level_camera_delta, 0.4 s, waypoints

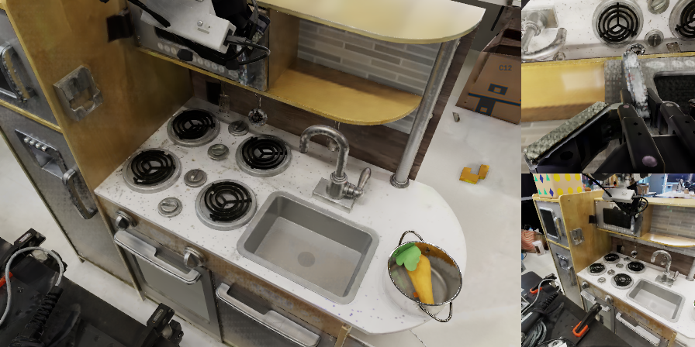R -30 420 646, 21 92 33, -85 0 53, 19. Camera 832, 0 76 65, 100 0 0

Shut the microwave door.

R506500508500499501482
